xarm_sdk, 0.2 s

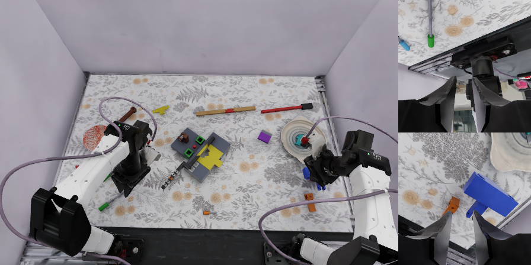R 244 -371 132, 33 21 -92, 63 -78 4, 28. L 173 258 138, -26 12 -96, -54 -84 4, 23. Camera -5 10 909, 46 2 -89, 2 -100 0
right.set_servo_cartesian([244.1, -371.4, 132.1, 177.4, -22.7, 39.9])
right.set_gripper_position(260)
left.set_servo_cartesian([173.4, 258.0, 138.1, 177.6, 16.6, -33.7])
left.set_gripper_position(206)

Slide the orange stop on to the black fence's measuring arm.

right.set_servo_cartesian([233.0, -376.6, 126.7, 177.9, -22.5, 36.5])
right.set_gripper_position(250)
left.set_servo_cartesian([172.8, 260.4, 138.1, 177.3, 16.9, -30.3])
left.set_gripper_position(208)
